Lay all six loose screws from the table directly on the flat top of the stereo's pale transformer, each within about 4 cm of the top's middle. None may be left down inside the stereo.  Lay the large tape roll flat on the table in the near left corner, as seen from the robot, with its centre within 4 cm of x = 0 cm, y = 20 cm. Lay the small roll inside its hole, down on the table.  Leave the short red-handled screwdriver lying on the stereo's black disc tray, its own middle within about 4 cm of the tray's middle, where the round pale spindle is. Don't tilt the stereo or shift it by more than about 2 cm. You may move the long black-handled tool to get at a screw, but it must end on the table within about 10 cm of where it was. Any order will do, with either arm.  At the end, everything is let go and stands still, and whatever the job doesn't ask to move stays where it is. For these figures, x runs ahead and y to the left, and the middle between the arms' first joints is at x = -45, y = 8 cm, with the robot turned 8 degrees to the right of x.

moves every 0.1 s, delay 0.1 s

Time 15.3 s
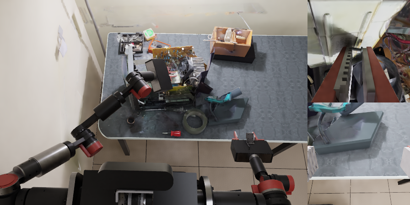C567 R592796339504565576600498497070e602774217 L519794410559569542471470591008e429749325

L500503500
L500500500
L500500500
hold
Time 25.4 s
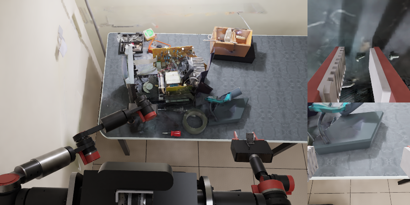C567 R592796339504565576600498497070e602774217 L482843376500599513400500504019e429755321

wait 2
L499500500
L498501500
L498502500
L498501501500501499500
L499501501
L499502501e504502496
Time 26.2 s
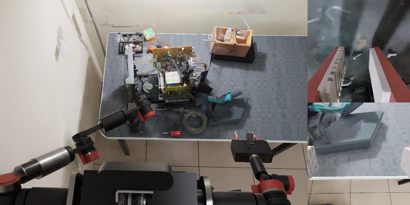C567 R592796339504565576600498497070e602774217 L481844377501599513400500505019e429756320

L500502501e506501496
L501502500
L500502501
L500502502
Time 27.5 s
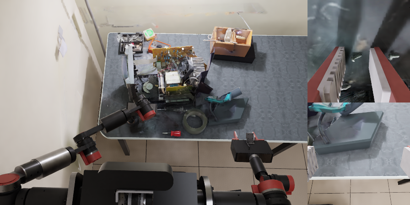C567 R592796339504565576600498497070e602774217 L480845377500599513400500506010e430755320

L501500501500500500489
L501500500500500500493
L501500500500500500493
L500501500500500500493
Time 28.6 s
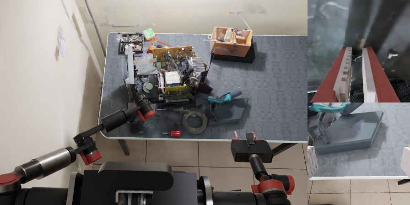C567 R592796339504565576600498497070e602774217 L481843376501599512400500505008e429757320

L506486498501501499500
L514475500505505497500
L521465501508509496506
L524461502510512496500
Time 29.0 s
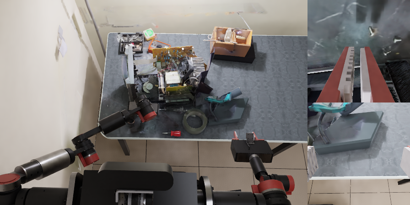C567 R592796339504565576600498497070e602774217 L488831376507598521401504515003e427759319

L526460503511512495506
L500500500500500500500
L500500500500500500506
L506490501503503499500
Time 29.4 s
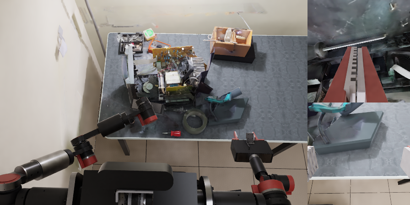C567 R592796339504565576600498497070e602774217 L490826377510597524402505520000e426760318

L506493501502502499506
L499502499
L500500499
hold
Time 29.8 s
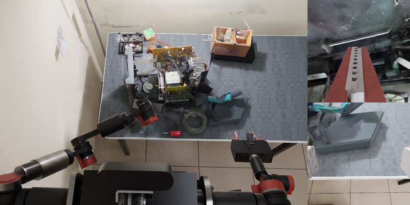C567 R592796339504565576600498497070e602774217 L492824377511596526403505523000e426761318

hold
hold
L500501500500500500521
L500500500500500500521
L500500500500500500514
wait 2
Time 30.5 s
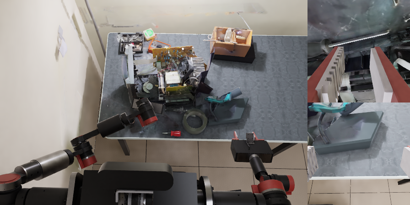C567 R592796339504565576600498497070e602774217 L492824377511596526403505523021e426760318

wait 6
L497506499498497500500e501499501
L491521497494490501500e503495503
L483536495490483503500e506490505
L477541492489479504500e508487506
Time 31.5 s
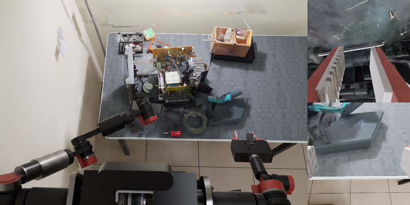C567 R592796339504565576600498497070e602774217 L487835375504598517400504504021e428758319

L476535491490480504500e507488506
L482523494493487503500e505492504
L494508498498495501500e503496501
hold
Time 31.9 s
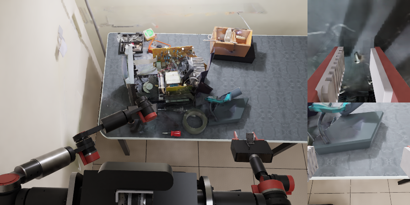C567 R592796339504565576600498497070e602774217 L481843373499599510401500488021e429755320

hold
hold
hold
L499501500
L498501500
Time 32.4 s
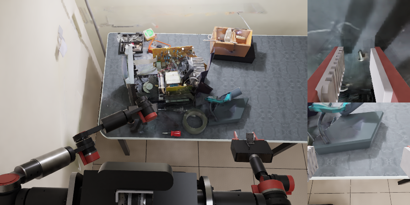C567 R592796339504565576600498497070e602774217 L481843373499599510401500488021e429756321

L498501500
L498501500
L498502499
L499502500e505502495
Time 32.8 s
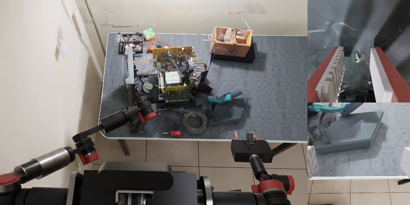C567 R592796339504565576600498497070e602774217 L480844373499599510401500488021e429756320

L499502501e506501495
L500502501
L500503501
L501502501
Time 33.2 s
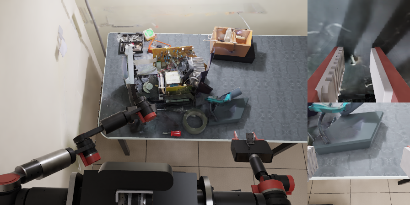C567 R592796339504565576600498497070e602774217 L480845373499599510401500488021e430757319

L500502502
L500500500
L500500500
hold
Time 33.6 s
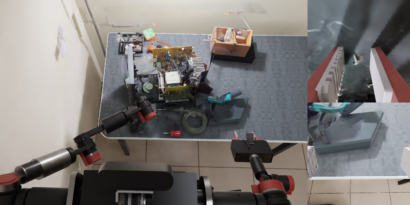C567 R592796339504565576600498497070e602774217 L480845374499599510401500488021e430756319

hold
L500501500
hold
L500501500500500500479
L500501500500500500479
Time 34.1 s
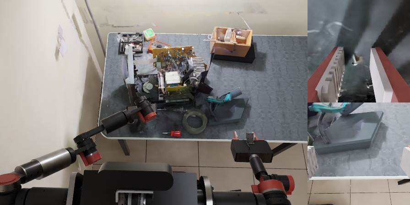C567 R592796339504565576600498497070e602774217 L480845374498599510401500488013e430756319

L500500500500500500488
hold
hold
hold
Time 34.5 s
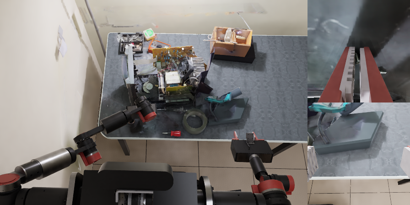C567 R592796339504565576600498497070e602774217 L480845374498599510401500488004e430757319

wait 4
L501497498500500500506
L502492496
L506486497501502500500
L509482499502503499500
L516472503506508498500
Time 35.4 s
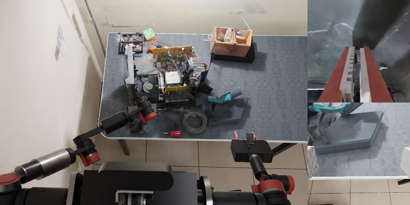C567 R592796339504565576600498497070e602774217 L483838373500599513400501492004e429758318

L522464505510513497500
L525461505511514496500e499511491
L525462505511514496500e502509490
L526461505511514496500
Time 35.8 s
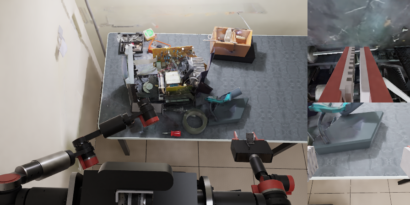C567 R592796339504565576600498497070e602774217 L492824375509596526401506510004e428760317

L525461506511515496500
L525461507511515496500
L525461507511514496500e506500496
L524462509510514496500e508499495
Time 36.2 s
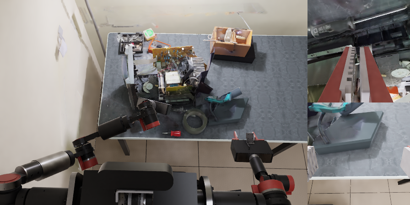C567 R592796339504565576600498497070e602774217 L503807378521590538406508534004e428760317

L523464509509513496500
L518467513509512496500
L516469516509511497500
L511475519508510497500e501494505
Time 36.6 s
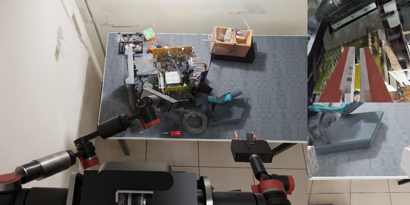C567 R592796339504565576600498497070e602774217 L512791384535582545416507553004e429758318

L508479520507509497500e499495505
L506479528506508497500
L506475537506508498500
L503484524504504499500
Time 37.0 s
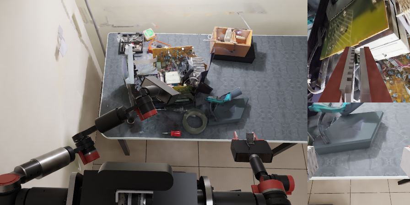C567 R592796339504565576600498497070e602774217 L515783396543577548423504563004e428754322

L501494507e494494508
Le495498505
hold
hold
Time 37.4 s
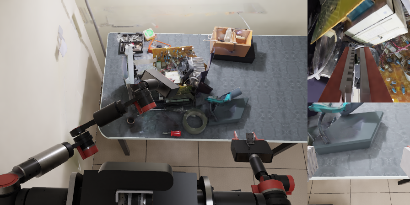C567 R592796339504565576600498497070e602774217 L515782396544576548423504564004e427751325

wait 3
L501504503e498498502
L503513512500502500500e497492507
L502522522e496486511
L497525530e497482513
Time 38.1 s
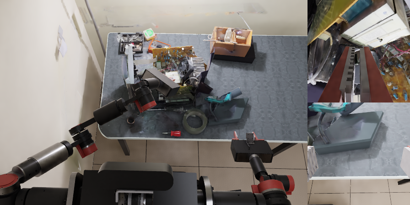C567 R592796339504565576600498497070e602774217 L516789403545576547424505565004e426747328

L493521531500499500500e498482512
L492512522e499487508
L496503509e499494504
L499500502
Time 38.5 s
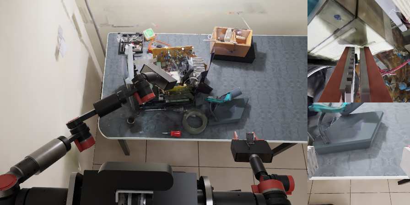C567 R592796339504565576600498497070e602774217 L513794410544577547423504564004e426743331

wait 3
L500501500
L501502500
L500503500
L500503500
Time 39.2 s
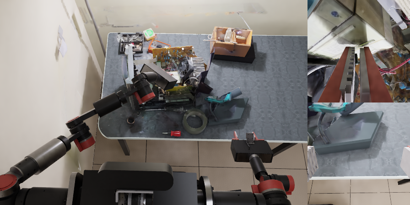C567 R592796339504565576600498497070e602774217 L514794410544576547424504564004e426743331

L500503500
L500503500
L500503500
L500503500
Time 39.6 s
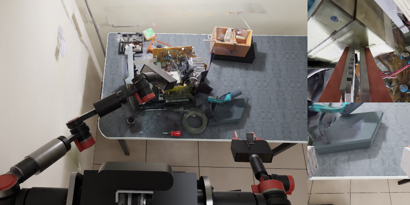C567 R592796339504565576600498497070e602774217 L514795410544576547424505564004e426743331

L500502500
L500500500
hold
hold
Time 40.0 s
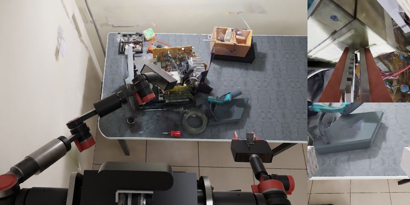C567 R592796339504565576600498497070e602774217 L514795410544576547424504564004e426743330

hold
L500500500500500500514
L500500500500500500506
L500497499
L499494498
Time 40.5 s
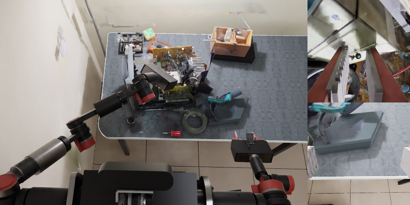C567 R592796339504565576600498497070e602774217 L514795410544576547424504564011e425744330

L497491493500500500513
L495489488500500500513
L490486479495496503507
L487482472490491506500
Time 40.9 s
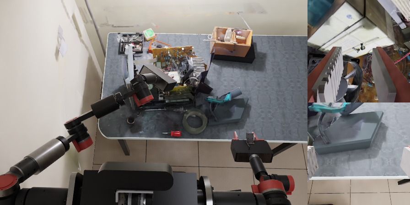C567 R592796339504565576600498497070e602774217 L511791404541579546422505562023e424744330

L488478469488490507500e517491497
L487478467488490507500e521489496
L493487480493494504500
L499496495
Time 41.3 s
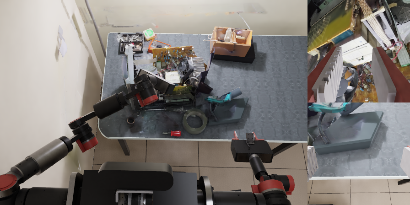C567 R592796339504565576600498497070e602774217 L507782393529588538414506551023e428742330

hold
hold
hold
L501508489498499501500e502506496
L502526460494496503500e506520486
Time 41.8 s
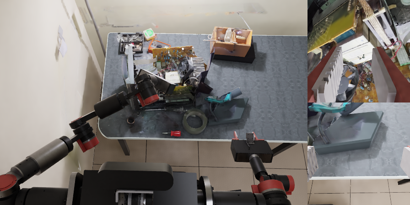C567 R592796339504565576600498497070e602774217 L506784392527589538413506550023e430744327

L502541428490493505500e511535474
L502542413488491506500e514539465
L501531419490491505500e514533465
L500517445494495503500e508522475
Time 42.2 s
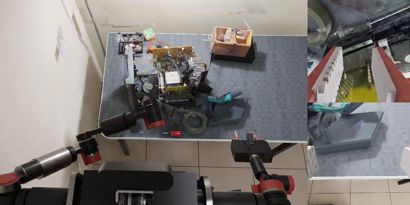C567 R592796339504565576600498497070e602774217 L506799360516595527407505537023e433754319

L500507478e503509489
L500501496
hold
hold
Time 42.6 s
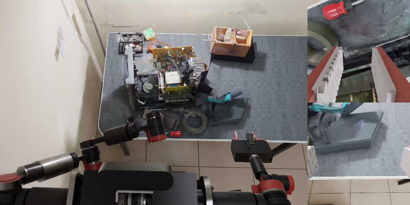C567 R592796339504565576600498497070e602774217 L506801354515596525407505536023e434759315

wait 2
L497506504499499500500e498501501
L489523514497498502500e493502503
L477543525495497504500e487503507
L464557532494496505500e482504509
L453565535493495506500e479504510
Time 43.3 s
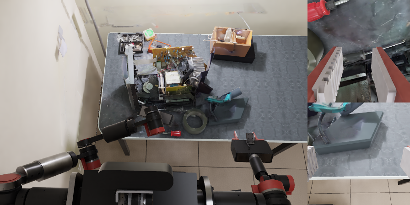C567 R592796339504565576600498497070e602774217 L498816363510598519405503532023e430759316

L446565533493493505500e479502510
L446556528494493503500e479502509
L453544520495494502500e483501507
L470527512497496501500e490500505
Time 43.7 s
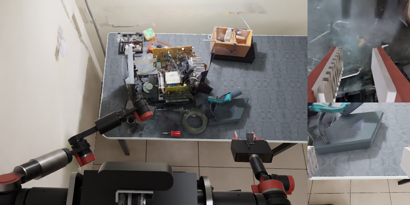C567 R592796339504565576600498497070e602774217 L476841375502599511403500523023e423760320

L489510504e497499502
L498501501
hold
hold
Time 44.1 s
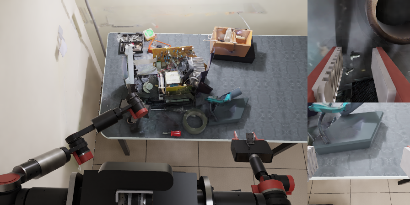C567 R592796339504565576600498497070e602774217 L473843376502599510403500522023e421760321

hold
L501501501
L501501501
L501501501
L501501501
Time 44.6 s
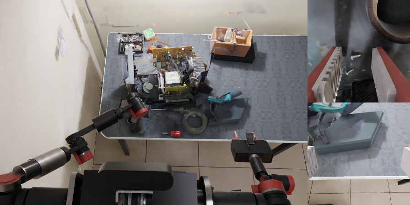C567 R592796339504565576600498497070e602774217 L473844377502599510402500522023e422760321

L501502501
L501502501e507499498
L501502501e507499498
L501502501
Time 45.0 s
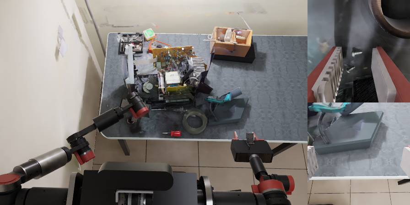C567 R592796339504565576600498497070e602774217 L474844378502599510402500522023e423760321

L500502501
L500502502
L500502502
L500500500
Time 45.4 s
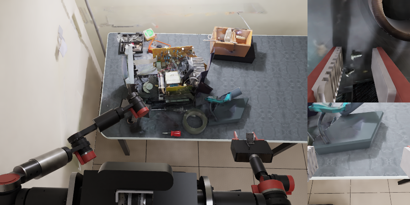C567 R592796339504565576600498497070e602774217 L474845378502599510403500523023e424759320

L500500500
hold
hold
L500501500
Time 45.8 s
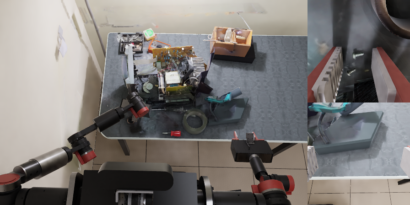C567 R592796339504565576600498497070e602774217 L474845378502599510403500522023e424759321

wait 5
L500501500500500500476
L500501500500500500476
L500501498499500500485
L501498499
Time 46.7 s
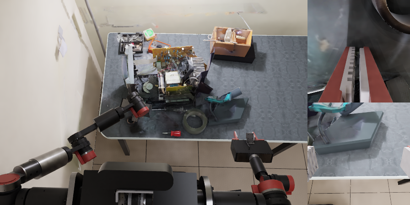C567 R592796339504565576600498497070e602774217 L474844378503599510403500523002e424759321

hold
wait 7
L502500496500492500499
L505500492500485500499
L504501494500490500499
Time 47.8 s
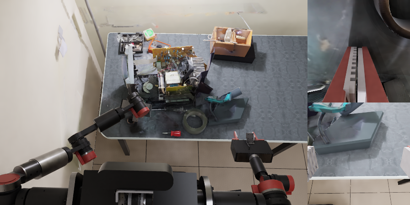C567 R592796339504565576600498497070e602774217 L475844377501599511401500511001e425759320

L504501494500489500499
L504500493500484500499
L503500495500489500499
L503501495500490500499
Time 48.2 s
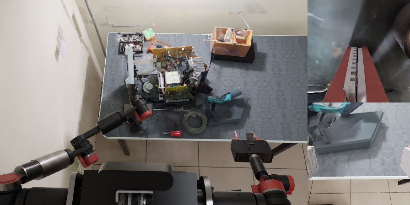C567 R592796339504565576600498497070e602774217 L476844375500599511400500494001e427760318

L504500495500486500499
L503500495500489500499
L503500495500490500499
L503501495500488500499
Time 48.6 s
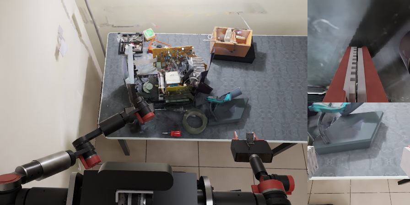C567 R592796339504565576600498497070e602774217 L477844373497599511403500474001e429760316

L503500496500488500499
L503500496500489500499
L503500496500490500499
L502500496500491500499e500498502
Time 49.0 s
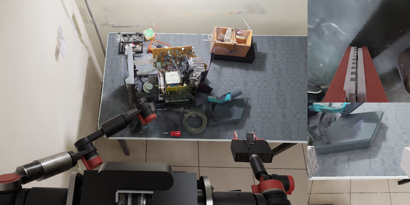C567 R592796339504565576600498497070e602774217 L478844371496599511408501460001e430760316

L502500497500491500499e499498503
L501500498500495500499
L501499499500499500521
L500499500500500500521
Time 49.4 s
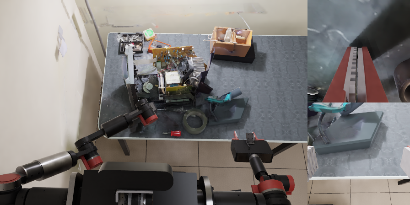C567 R592796339504565576600498497070e602774217 L479844370495599510412501453013e430760316

L500499499499508500515
L500498499499515500500
L499499499500517500500
L499499499500517500500
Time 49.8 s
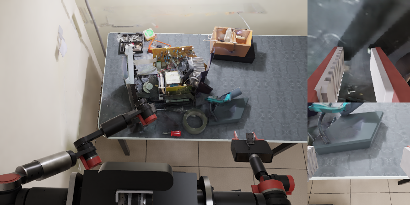C567 R592796339504565576600498497070e602774217 L479844370497599510404500473021e429761316

L500499498499517500500
L500499499499517500500
L500500499500517500500
L499500499500517500500
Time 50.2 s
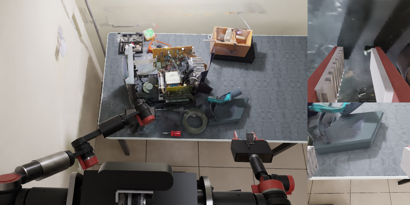C567 R592796339504565576600498497070e602774217 L478844369499600509400499499021e426762317

L499499499500517500500
L500499499500517500500e498505496
L500499499499517500500e500504496
L500500498499517500500
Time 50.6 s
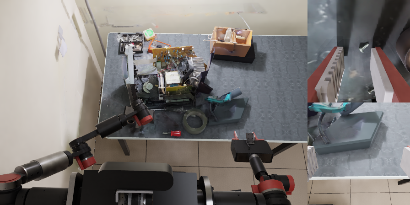C567 R592796339504565576600498497070e602774217 L478843369501600508402499522021e424763317

L500499499500517500500
L500500499500517500500
L500499500500517500500
L500499500499517500500
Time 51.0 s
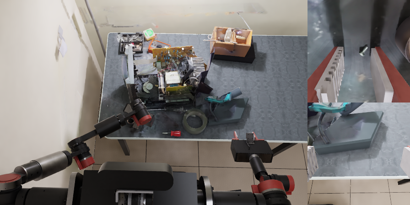C567 R592796339504565576600498497070e602774217 L478843368503600507411499547021e423763317

L500500500499510500500
Le500503497
Le501504496
hold
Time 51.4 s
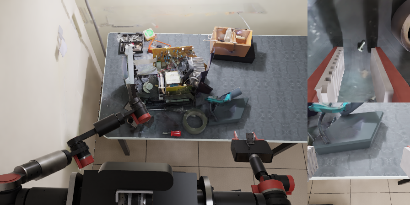C567 R592796339504565576600498497070e602774217 L478843368504600506416500554021e422763317

hold
hold
L499500499501502499500
L498500499500504499500
L497502499500504500500
